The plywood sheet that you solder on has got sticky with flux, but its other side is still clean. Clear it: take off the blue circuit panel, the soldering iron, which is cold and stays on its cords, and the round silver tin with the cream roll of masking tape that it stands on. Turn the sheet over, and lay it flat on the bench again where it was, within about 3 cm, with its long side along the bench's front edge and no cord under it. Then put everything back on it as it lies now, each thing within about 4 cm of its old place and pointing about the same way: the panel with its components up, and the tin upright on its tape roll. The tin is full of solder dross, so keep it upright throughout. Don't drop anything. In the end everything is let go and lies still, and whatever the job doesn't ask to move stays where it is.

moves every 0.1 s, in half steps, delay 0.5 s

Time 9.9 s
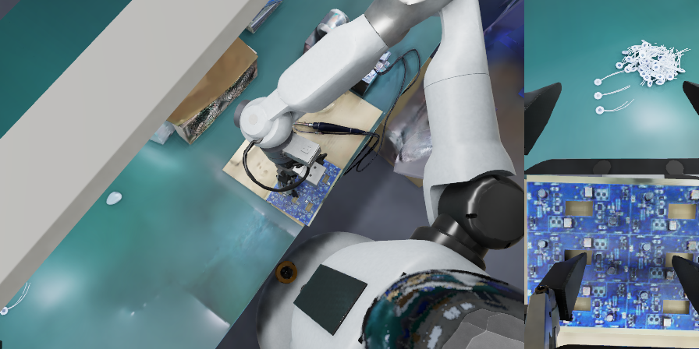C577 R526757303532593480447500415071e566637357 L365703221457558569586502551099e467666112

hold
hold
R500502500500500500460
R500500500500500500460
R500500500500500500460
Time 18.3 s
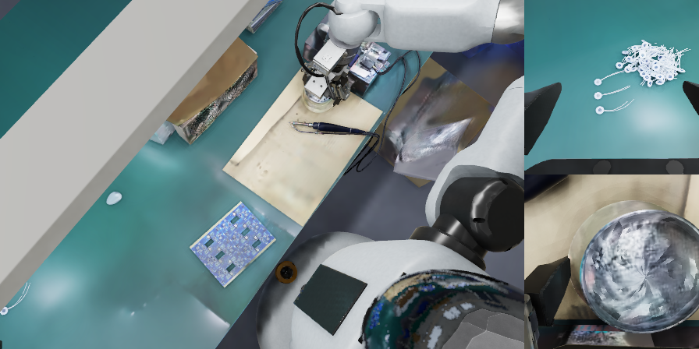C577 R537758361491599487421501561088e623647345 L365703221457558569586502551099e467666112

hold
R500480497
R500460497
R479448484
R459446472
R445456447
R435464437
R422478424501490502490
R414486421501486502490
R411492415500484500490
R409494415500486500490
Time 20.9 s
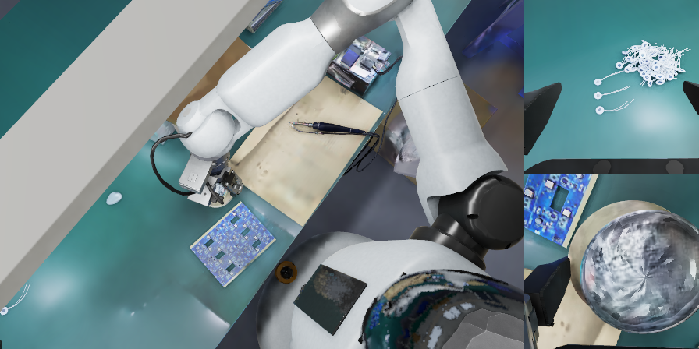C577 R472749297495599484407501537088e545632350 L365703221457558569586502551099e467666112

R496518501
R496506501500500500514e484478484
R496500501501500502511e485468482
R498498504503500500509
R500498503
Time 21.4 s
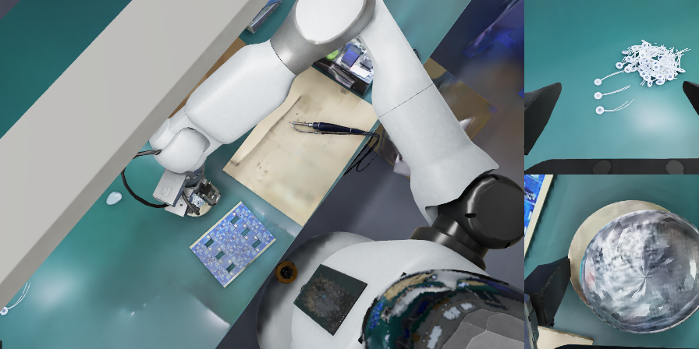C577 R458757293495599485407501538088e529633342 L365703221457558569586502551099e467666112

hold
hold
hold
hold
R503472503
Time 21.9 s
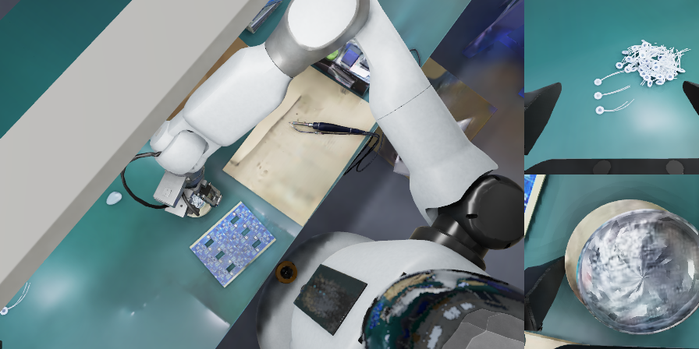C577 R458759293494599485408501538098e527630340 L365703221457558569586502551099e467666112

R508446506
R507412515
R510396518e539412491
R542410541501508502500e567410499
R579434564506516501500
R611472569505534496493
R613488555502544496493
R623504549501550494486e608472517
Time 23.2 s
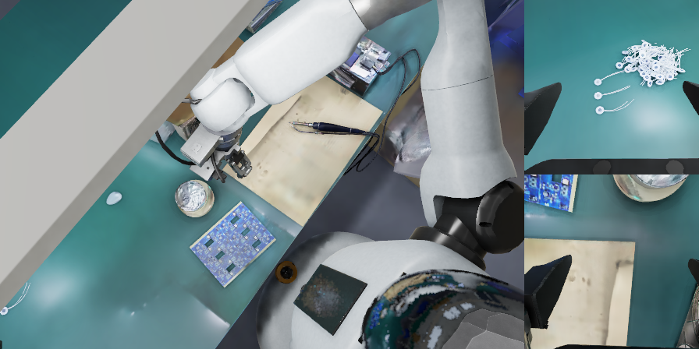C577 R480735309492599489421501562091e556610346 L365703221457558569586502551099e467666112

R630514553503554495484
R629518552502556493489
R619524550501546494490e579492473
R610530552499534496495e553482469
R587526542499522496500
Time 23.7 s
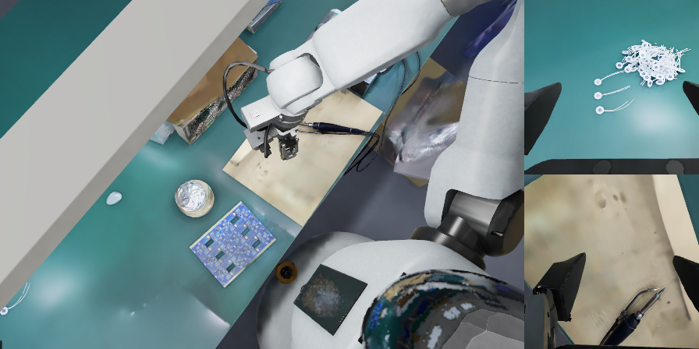C577 R510738323492600495460501592070e580600342 L365703221457558569586502551099e467666112

R562522531500516497500
R527512514500508500500e487482490
R509504505e476482494
R504500502
hold
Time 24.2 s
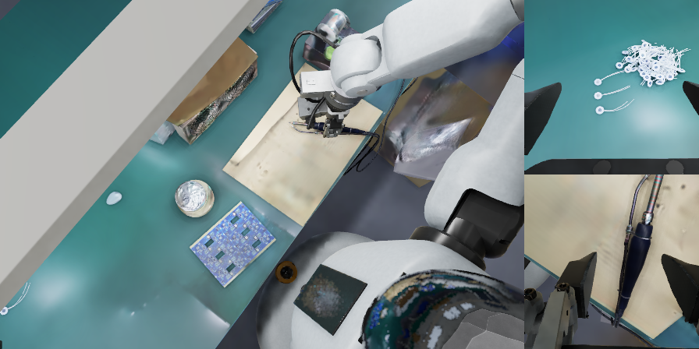C577 R539743337495600499498501600055e600597337 L365703221457558569586502551099e467666112

hold
hold
R496520498500508500500
R492538496500516500500
R492548494499510498500e446516529
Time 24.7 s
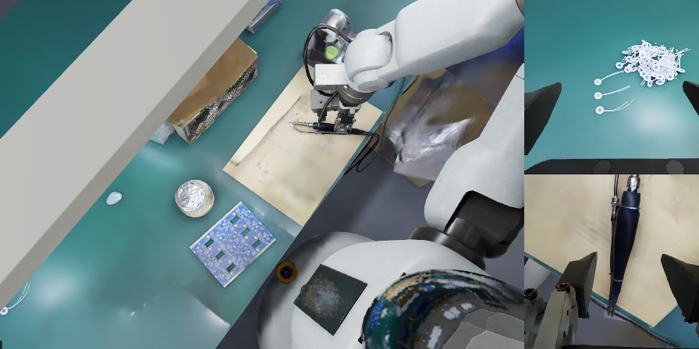C577 R544745340496600500503501600054e599595335 L365703221457558569586502551099e467666112

R492548496e428508523
R500536503
R500526500
R496514501501500502460e464494501
R497508500500500503460e461486496
R504502502500500500460
R504502499499500498474
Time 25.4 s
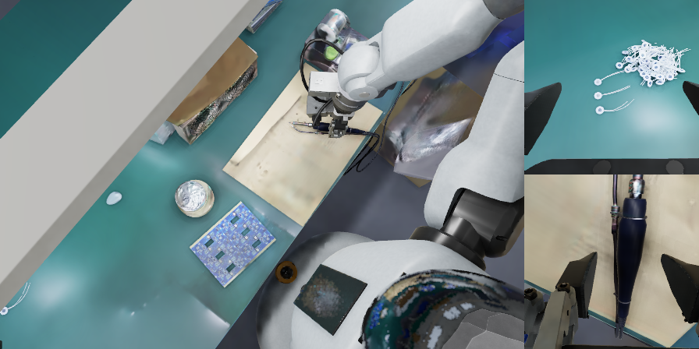C577 R543754339497600500510501600054e590599340 L365703221457558569586502551099e467666112

R503500500500500497478
R503500500502500499478
R503500500500500500478
hold
hold
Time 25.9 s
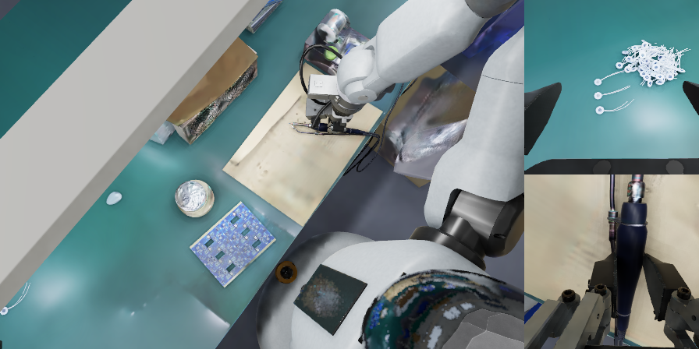C577 R542757339495600500510501600023e584599341 L365703221457558569586502551099e467666112

hold
hold
R504476505
R506452508
R515424518502508499490
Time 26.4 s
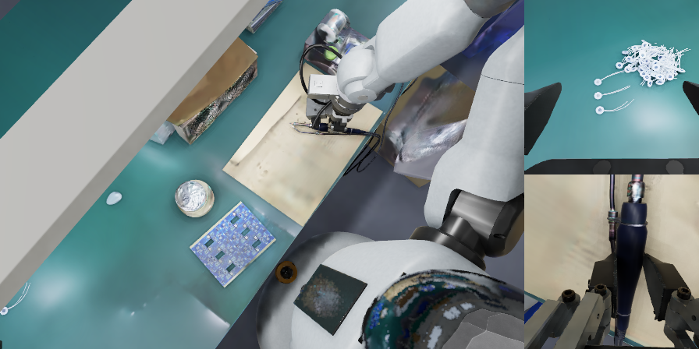C577 R543757339496600500510501600023e584598341 L365703221457558569586502551099e467666112

R525410524502518499490e515418418
R540400539502530499490e516412401
R557398554503538497490
R574422579505536503490
R580446597506532508490e523472447
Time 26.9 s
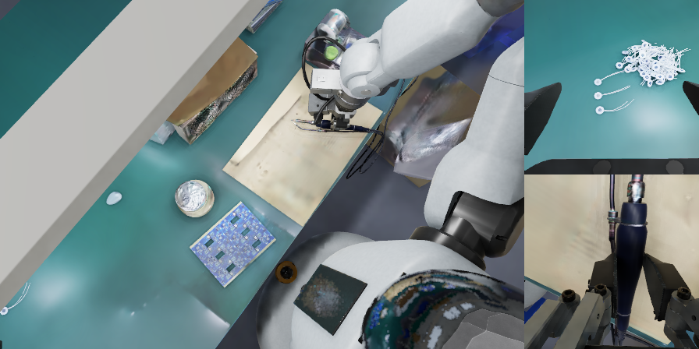C577 R544751340496600499511502599023e587593336 L365703221457558569586502551099e467666112

R588472606508528509490e515490477
R592482614509524508490
R592492611508522509490
R590494612508522509490
R587504615508522509490
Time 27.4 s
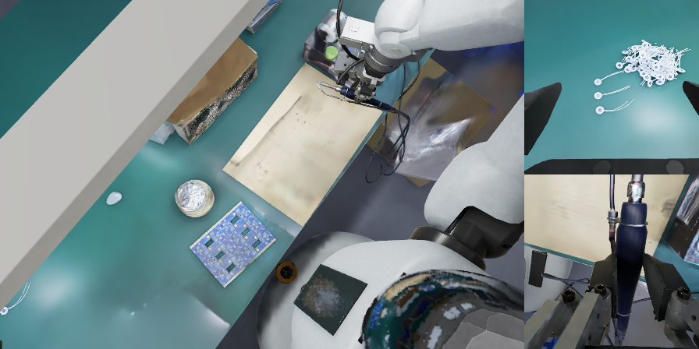C577 R557730351496600500537502593023e594578317 L365703221457558569586502551099e467666112

R584512617508522509490
R577534615500512500490
R570550613495502491490e511580582
R554566609494496487490e503594588
R543570605494496487490
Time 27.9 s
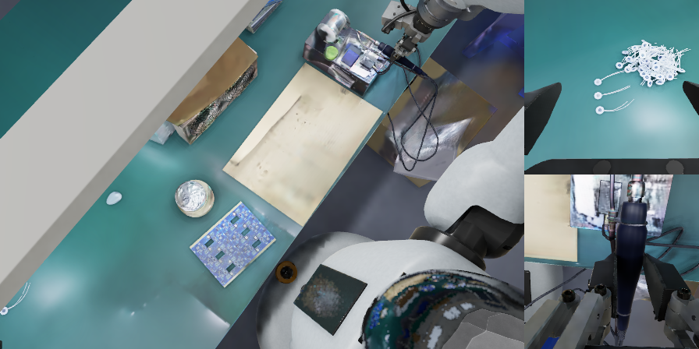C577 R579727377488599506554501584023e601581319 L365703221457558569586502551099e467666112

R527570576495498491490
R518562556501498494490
R504554530
R499550514
R495534507e487524516
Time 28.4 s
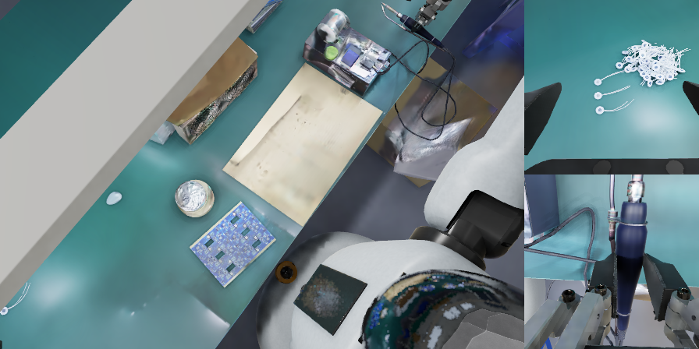C577 R596740402493600503559502581023e605599335 L365703221457558569586502551099e467666112

R495522504e482512512
R498508507500500500530
R497502505501500502530
R495500504501500502526
R496500501500500500510
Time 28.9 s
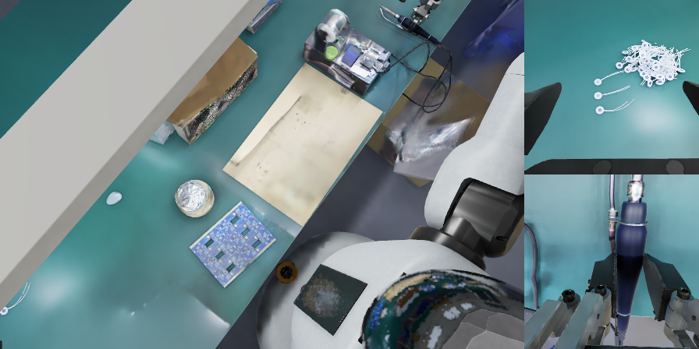C577 R600755410497600501558501581023e606615345 L365703221457558569586502551099e467666112

hold
R497498503
R495498504
R497498503
hold
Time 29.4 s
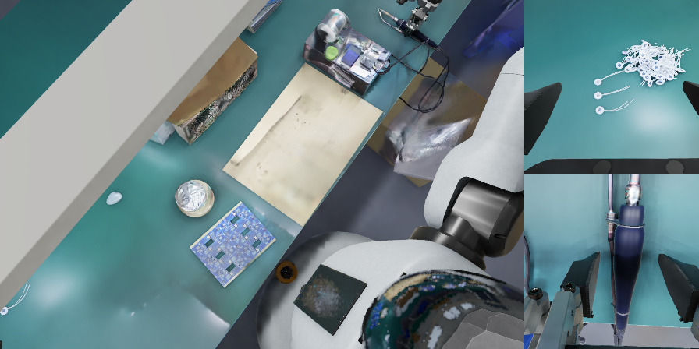C577 R600757411497600502559501581051e604616347 L365703221457558569586502551099e467666112

hold
hold
R500474500
R500450500
R493416495
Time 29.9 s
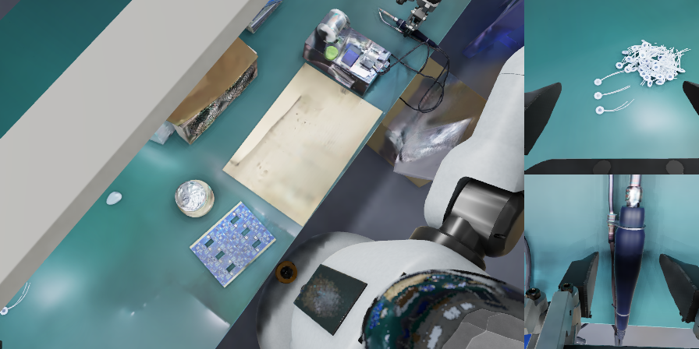C577 R599757411497600501559501581052e604615346 L365703221457558569586502551099e467666112

R489398483
R472392466500496500500
R459398448500492500500
R438428422497474500512
R425454406493460498512e464432447
R415478394492456499517e467446454
R410484401494456499511
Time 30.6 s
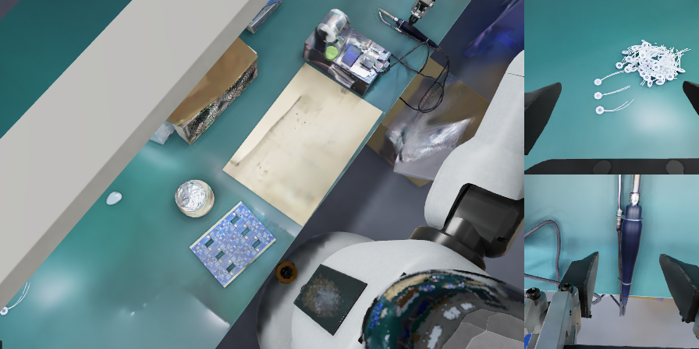C577 R597739409497600502558500581052e600603340 L365703221457558569586502551099e467666112

R411494405494450499517
R412498409493444498513
R409504412493444498519e487486485
R406508412493444498513e491492492
R399512415494444499514
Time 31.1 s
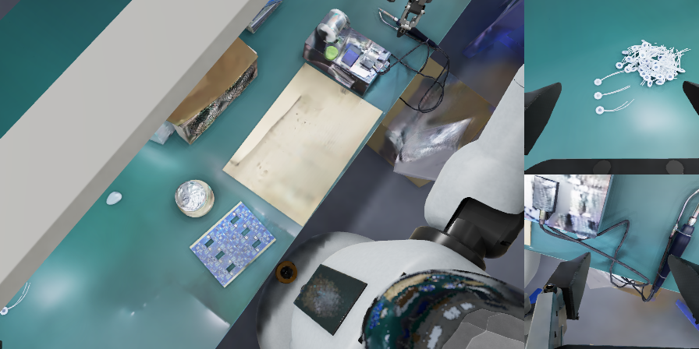C577 R580724390498600499534502594067e593586328 L365703221457558569586502551099e467666112

R395516421494444499508
R392524426493444498505
R389528431493444498500e446522532
R385530437493446498500e441528536
R382530439494448499500
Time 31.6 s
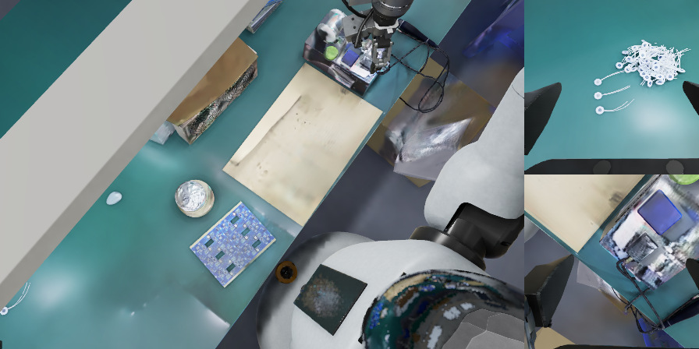C577 R558725369502600494486506599092e587581323 L365703221457558569586502551099e467666112

R389530447496450498500
R393528449496452498500
R423522463496464498500e443528516
R446514475497476500500e467524514
R473508489498490501500
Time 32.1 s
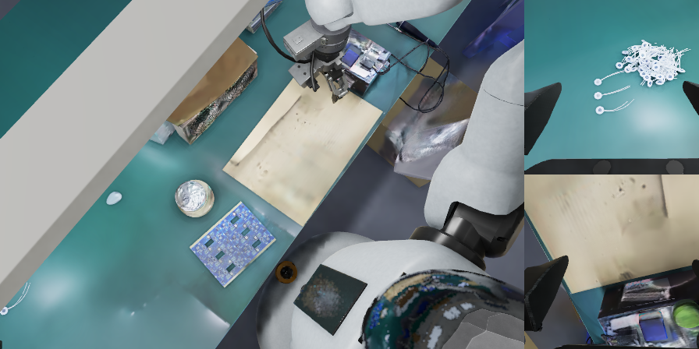C577 R532731353507599491442512581098e573584328 L365703221457558569586502551099e467666112

R489502496
hold
hold
R497524503
R493550504
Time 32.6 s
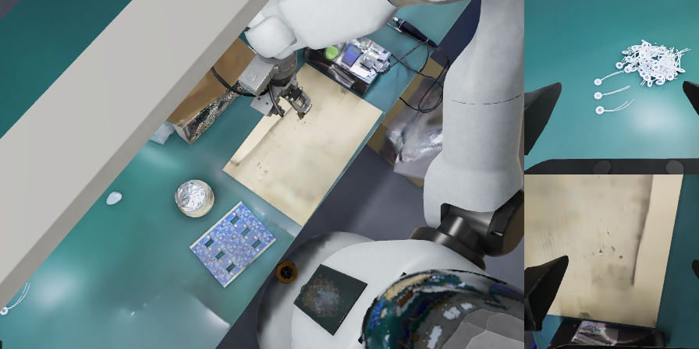C577 R512736343512599491421515559098e557590332 L365703221457558569586502551099e467666112

R493580501
R490598500
R494586499e469566538
R498566501e484554531
R496536501
R500520500
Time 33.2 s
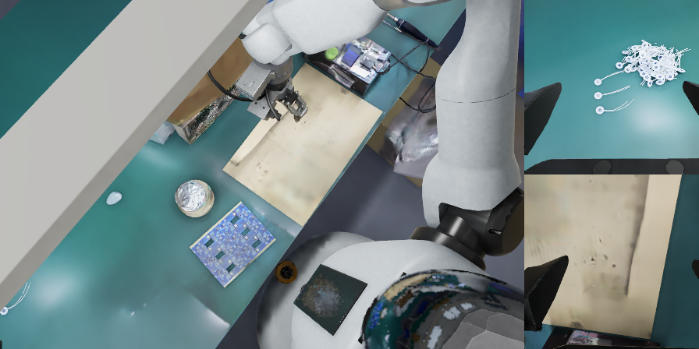C577 R511743343511599491420514558098e553594334 L365703221457558569586502551099e467666112

R500510500
R502510499
R500506500
hold
hold
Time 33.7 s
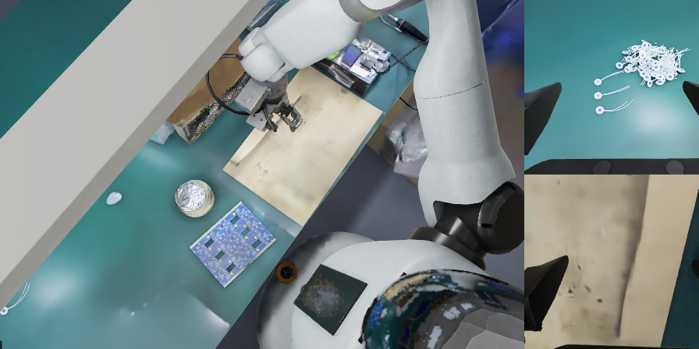C577 R510759343512599491420515558098e547606340 L365703221457558569586502551099e467666112

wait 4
R506502498
R509504495
R523502484
R538502471
R549502462
R551502461
R551502461
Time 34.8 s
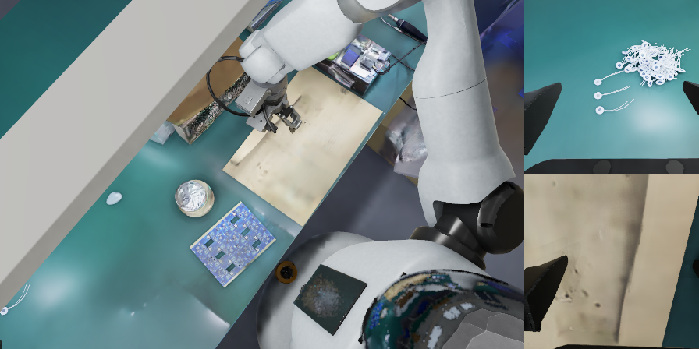C577 R510760343511599491420514558099e547607341 L365703221457558569586502551099e467666112

R549500462
R535478479e539486504
R519456497500500500500e550474498
R509444521508504522491
R521442532513504541491
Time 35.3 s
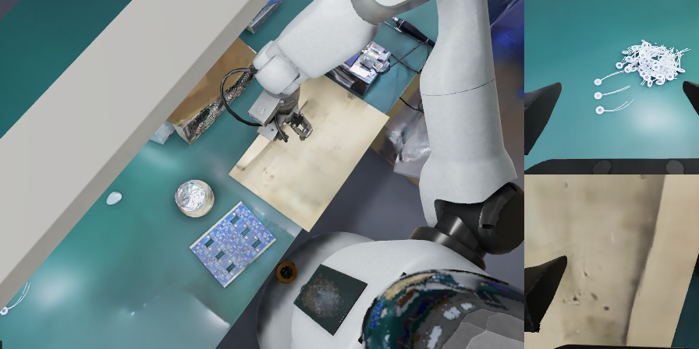C577 R516760338510599492420513558099e551604341 L365703221457558569586502551099e467666112

R547444529512508549485
R549442527512508552490e713484459
R549444527512510552485e692490437
R544444528512510552490
R549448524512510552485
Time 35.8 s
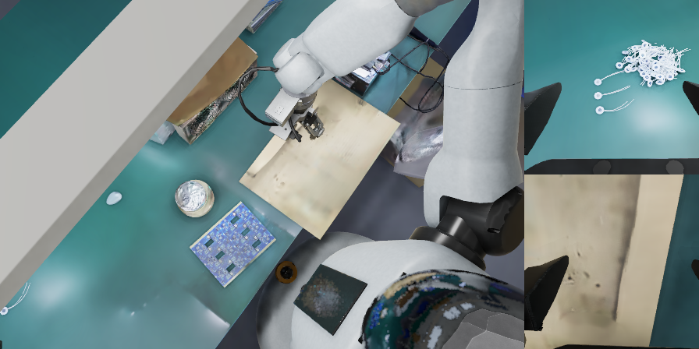C577 R521752338500600496419503559095e567599340 L365703221457558569586502551099e467666112

R553454521512510552489
R562464503515508550484
R568472491518504547489
R579490451522496542485
R591504425528492537490
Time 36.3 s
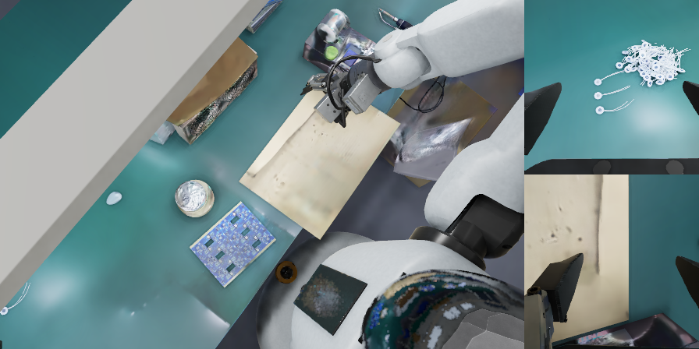C577 R529737348453588510432457559075e609593329 L365703221457558569586502551099e467666112

R591520403528492534486
R589530398528490534490
R581548397528502531490
R573564400529516528495
R555548438519512513500
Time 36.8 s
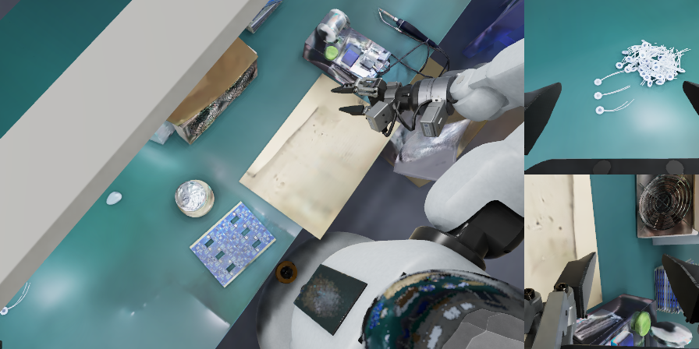C577 R543727344420555522458421544054e622599323 L365703221457558569586502551099e467666112

R521558425510512512500e574636452
R514548444510514515500e606602396
R514574416517528527500e687642228
R506606404523536531500e691686126
R483640379522540533500e648744089
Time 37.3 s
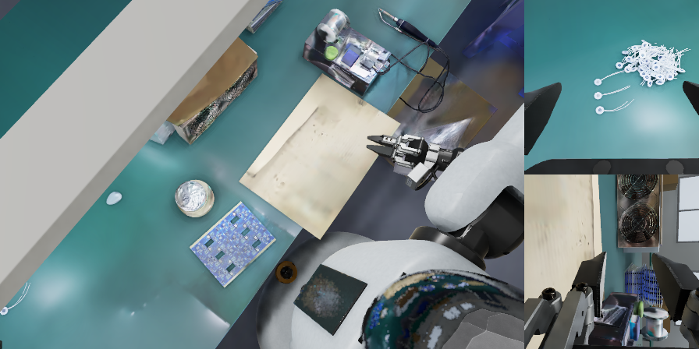C577 R560734323409524533482404522039e633632334 L365703221457558569586502551099e467666112

R448650374517536533500e586762133
R417646387512528527500e520746208
R420596429505516519500e483666332
R466534484501508507500
R502506506
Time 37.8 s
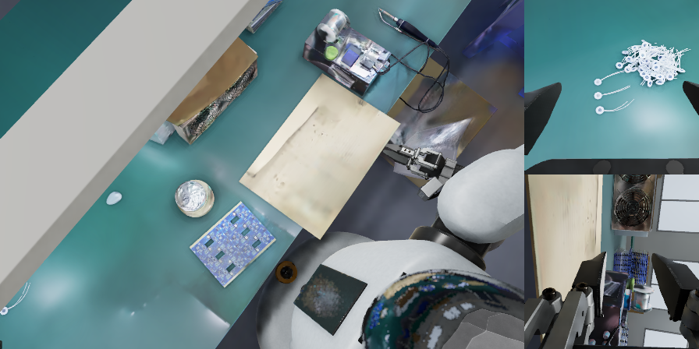C577 R572738320412515545487401507039e651642311 L365703221457558569586502551099e467666112

hold
hold
hold
R480500514
R461500525
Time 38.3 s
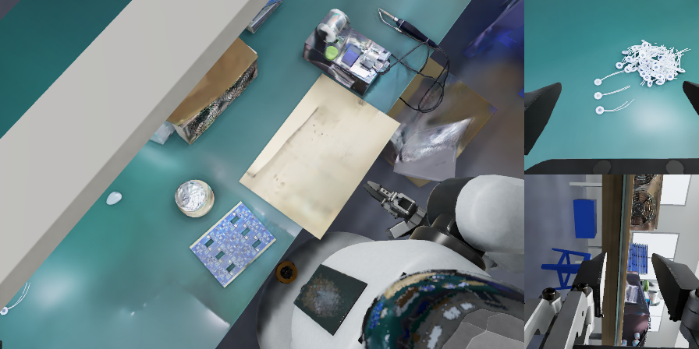C577 R563758304418500558500400500039e660675266 L365703221457558569586502551099e467666112

R453494531e491516464
R459494529e491516448
R481494521501504502461
R490494510501502502461
R496498501498500501472e495502473
R497498500500500500491e497500474
hold
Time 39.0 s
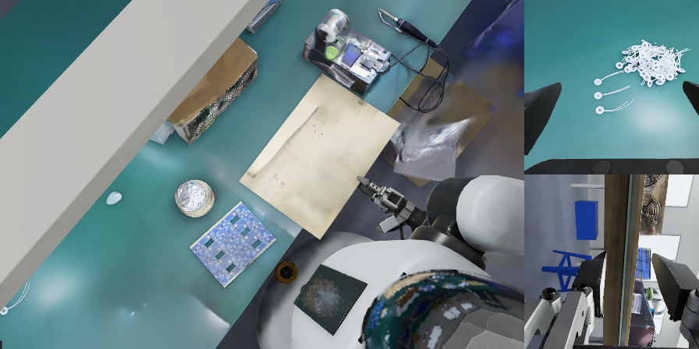C577 R557759308418501558499400501039e659677263 L365703221457558569586502551099e467666112

hold
hold
hold
hold
hold
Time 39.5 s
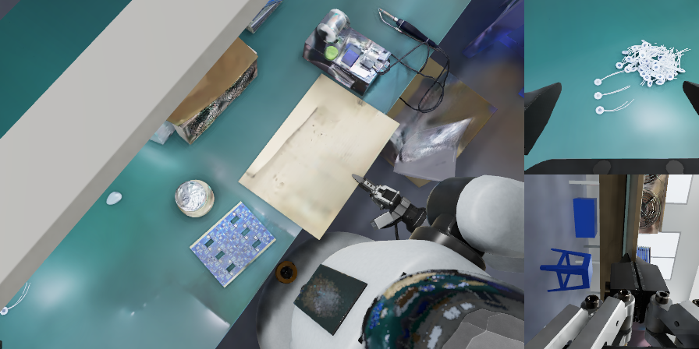C577 R555758310419501559500400501003e658678257 L365703221457558569586502551099e467666112

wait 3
R492476506489498506498
R483450511480498514498
R468410521467498522498e516434492
R459384526458496527498e519414495
R457366530452494527498
R456364529449492526498
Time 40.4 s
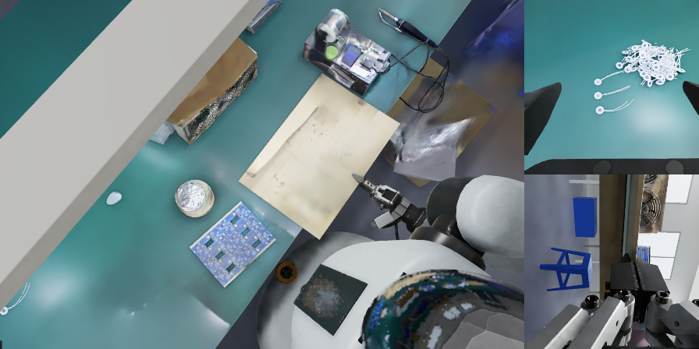C577 R555758311419501559500400502003e658676257 L365703221457558569586502551099e467666112

R456370526448490525498
R459376526449488524498
R467388530449488524498
R471398531448488522498
R481416534450490521498
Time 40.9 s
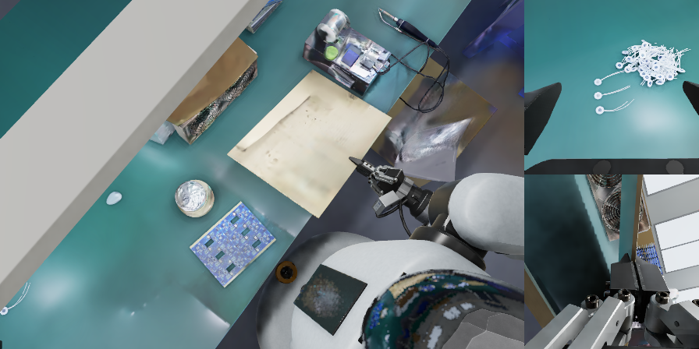C577 R548736317417507555517409537003e662657261 L365703221457558569586502551099e467666112

R485428536451490522498
R497450537451492525498
R503464539452494527498
R515474547450502534498
R518480547447502539498e528572449
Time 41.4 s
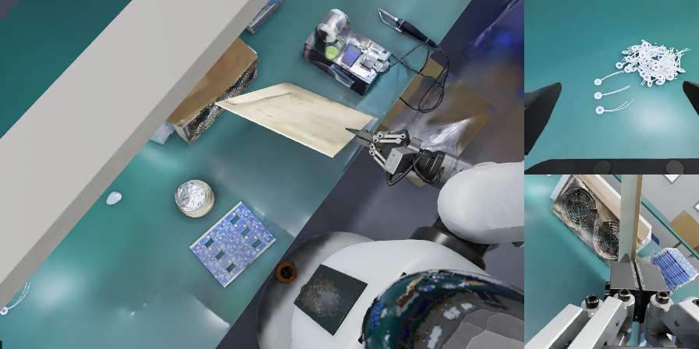C577 R542710325411514544529443577003e660627279 L365703221457558569586502551099e467666112

R520498540448504541498e519568492
R523520531451508535498
R520542512450510531498
R517548499450510531498e510562510
R512554483450512531498e513576481
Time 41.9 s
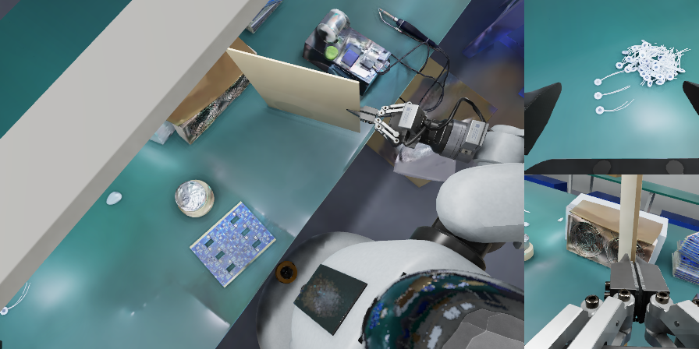C577 R542702333407512534533489594003e659622275 L365703221457558569586502551099e467666112

R510554474453514531498
R503562456450514531498
R498568447449514529498e503582438
R496574436449514529498e499588408
R499576436450516531498
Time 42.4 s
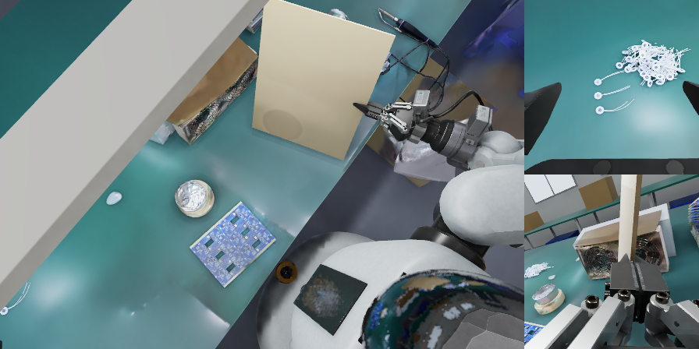C577 R547709337408500539535542584003e662637277 L365703221457558569586502551099e467666112

R501588432449512529498
R505596434449510529498e478574420
R512588449458508524498e473566421
R519576466465508521498
R522570479470504520498
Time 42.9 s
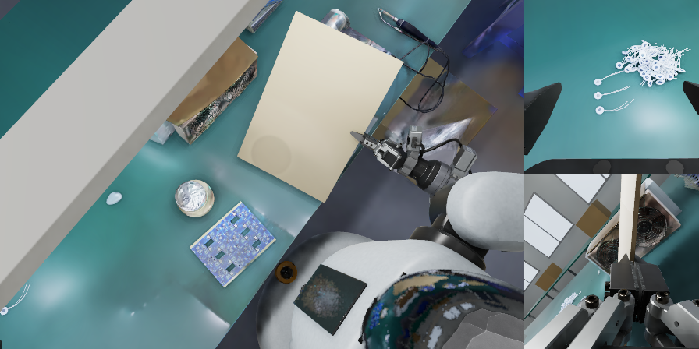C577 R548725325414496551528581552003e663656264 L365703221457558569586502551099e467666112

R523572481471504519498e476548465
R520560486479502515498e477542462
R518546493482504512498
R511524501491502508540
R502508499498500504540
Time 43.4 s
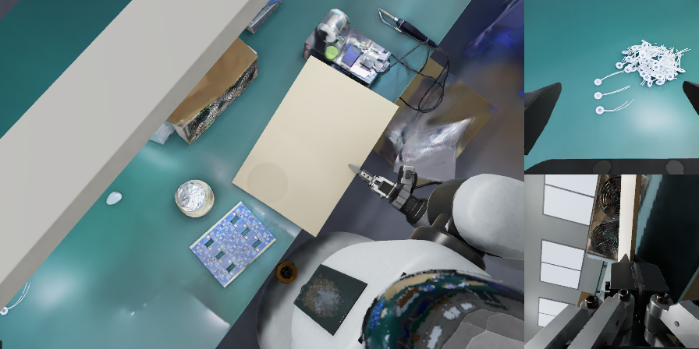C577 R551746313419499558510598516003e658671250 L365703221457558569586502551099e467666112

R499502498500500500540e494504487
R499502498500500500540e494502487
R501502502500502500540
R500502500500500500532
R500502500500500500517
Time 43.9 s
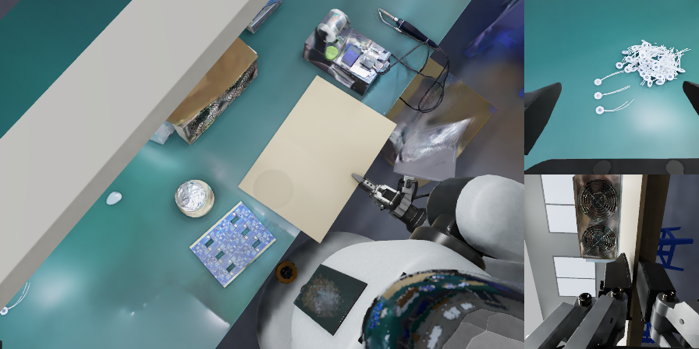C577 R555757310420499560499600500019e655678245 L365703221457558569586502551099e467666112

R500502500500500500506
hold
hold
hold
R479500512
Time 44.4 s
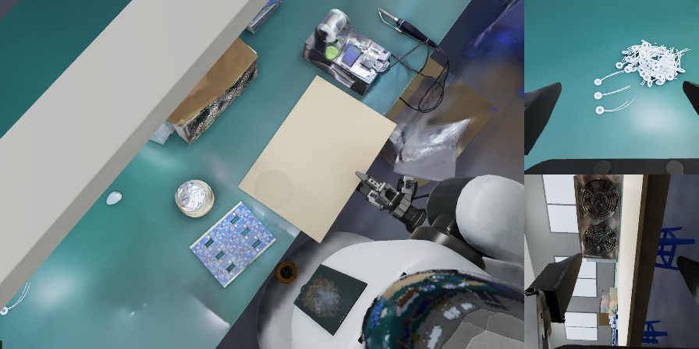C577 R555757310420499560499600501080e654679244 L365703221457558569586502551099e467666112

R456500526
R438492538
R432492541
R444492533e483534498
R458494527e485526494
R469496526
R468494527
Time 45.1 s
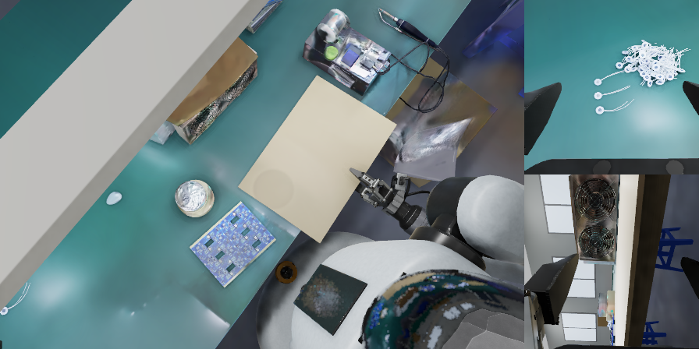C577 R550758314420500560500600500084e653682244 L365703221457558569586502551099e467666112

R469494526
R471496524
R484496516
R494496508
hold
